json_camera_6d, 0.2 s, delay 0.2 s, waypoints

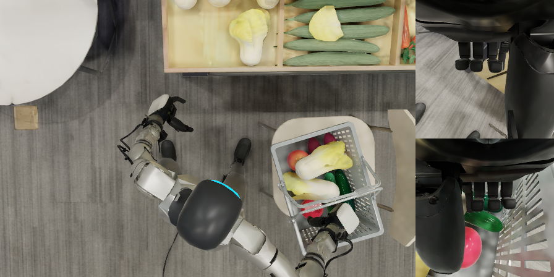R 391 250 1449, -36 -32 88, 86 -47 18, 82, tips -60 59 185, -64 156 191, -53 90 120, -71 98 115, -89 105 108. L -83 -88 1577, 80 3 60, 25 89 -38, 107, tips -27 -42 191, -29 -165 198, -30 -90 129, -51 -94 125, -70 -101 123. Camera 1731, -2 7 -100
{"right": {"position": [0.391, 0.250, 1.449], "rotation": [-0.354, -0.821, -0.448, 0.865, -0.470, 0.178], "gripper": 0.082, "thumb": [-0.060, 0.059, 0.185], "index": [-0.064, 0.156, 0.191], "middle": [-0.053, 0.090, 0.120], "ring": [-0.071, 0.098, 0.115], "little": [-0.089, 0.105, 0.108]}, "left": {"position": [-0.083, -0.088, 1.577], "rotation": [0.547, -0.454, -0.704, 0.251, 0.891, -0.379], "gripper": 0.107, "thumb": [-0.027, -0.042, 0.191], "index": [-0.029, -0.165, 0.198], "middle": [-0.030, -0.090, 0.129], "ring": [-0.051, -0.094, 0.125], "little": [-0.070, -0.101, 0.123]}}

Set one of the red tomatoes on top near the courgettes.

{"right": {"position": [0.385, 0.253, 1.469], "rotation": [-0.293, -0.855, -0.429, 0.879, -0.417, 0.230], "gripper": 0.090, "thumb": [-0.060, 0.060, 0.185], "index": [-0.064, 0.156, 0.191], "middle": [-0.053, 0.090, 0.120], "ring": [-0.071, 0.098, 0.115], "little": [-0.089, 0.105, 0.108]}, "left": {"position": [-0.083, -0.089, 1.577], "rotation": [0.546, -0.454, -0.704, 0.252, 0.891, -0.379], "gripper": 0.107, "thumb": [-0.027, -0.042, 0.191], "index": [-0.029, -0.165, 0.198], "middle": [-0.030, -0.090, 0.129], "ring": [-0.051, -0.094, 0.125], "little": [-0.070, -0.101, 0.123]}}
